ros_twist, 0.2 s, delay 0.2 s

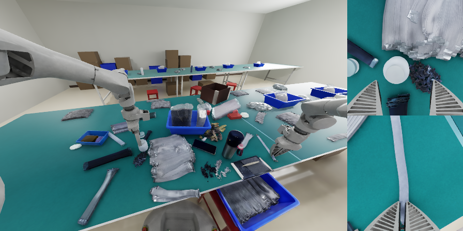R 463 -640 20, 8 -2 -100, -26 -96 0, 8. L 495 272 131, 0 0 -100, -92 -39 0, 90. Base. Camera 52 26 628, 82 2 -57, 2 -100 -1

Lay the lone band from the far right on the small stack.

right_twist: {linear: {x: -0.001, y: -0.010, z: 0.080}, angular: {x: -0.01, y: 0.02, z: 0.00}}
right_gripper: {position: 0.000}
left_twist: {linear: {x: 0.000, y: 0.000, z: 0.000}, angular: {x: 0.00, y: 0.00, z: 0.00}}
left_gripper: {position: 0.092}
cmd_vel: {linear: {x: 0.000, y: 0.000}, angular: {z: 0.00}}
